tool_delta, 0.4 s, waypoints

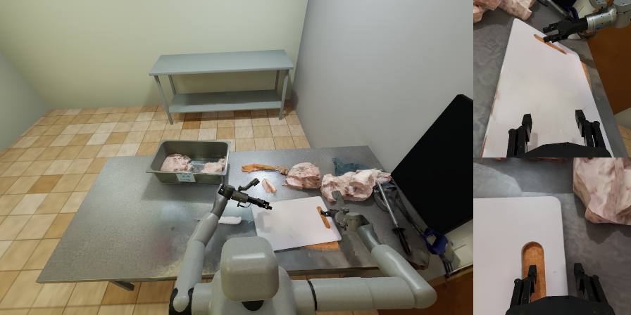R 508 1101 589, -8 77 64, 99 0 13, 51. L 155 1040 600, 93 33 -16, 9 -62 -78, 61. Camera 1123, -2 72 69, 100 3 0

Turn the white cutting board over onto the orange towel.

R494501505500500500499 L500500500500500500499
